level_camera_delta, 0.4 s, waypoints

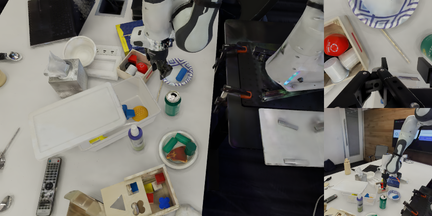R -11 751 537, 1 100 -2, 60 -2 -80, 49. Camera 894, 0 89 45, 100 0 0

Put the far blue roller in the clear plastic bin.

R591573588485449483501
